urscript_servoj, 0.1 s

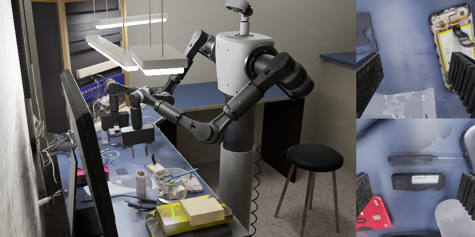R joints -57 89 87 -78 3 111 -87, 587 -286 43, 0 0 -100, 100 -1 0, 74. L joints -132 -102 143 -71 -37 101 36, 543 61 97, -9 -15 -98, -99 10 7, 56. Camera 942 1680 875, -32 -88 -34, -94 34 0
servoj([-0.9971, 1.5495, 1.5208, -1.3683, 0.0499, 1.9387, -1.5142]) # right
rq_move(18) # right
servoj([-2.3072, -1.7810, 2.4970, -1.2466, -0.6403, 1.7623, 0.6350]) # left
rq_move(77) # left

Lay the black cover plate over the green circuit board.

rq_move(20) # right
servoj([-2.3544, -1.8108, 2.5269, -1.0632, -0.6908, 1.6001, 0.6797]) # left
